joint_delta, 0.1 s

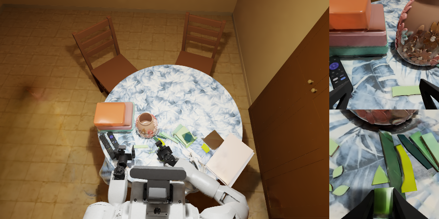R joints -14 -34 59 106 -43 -38 -30, 471 12 17, 63 33 -71, 56 -82 12, 24. L joints -31 2 3 -125 3 27 1, 440 244 126, 92 -1 -40, 0 -100 1, 89. Camera 26 -16 1401, 49 1 -87, 3 -100 1

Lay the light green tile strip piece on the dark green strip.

R500469478544477481518494 L498499499502499497499500
